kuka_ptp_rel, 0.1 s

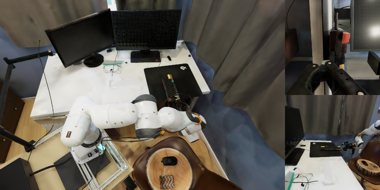R joints -44 69 14 -80 71 94 -56, 646 -107 45, 42 91 -3, 2 2 100, 60. Camera 26 -446 1039, 37 44 -81, 77 -64 0

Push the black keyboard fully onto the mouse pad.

PTP_REL {A1 0.48, A2 0.07, A3 0.37, A4 0.13, A5 0.21, A6 0.48, A7 0.03}
GRIP(60.1)
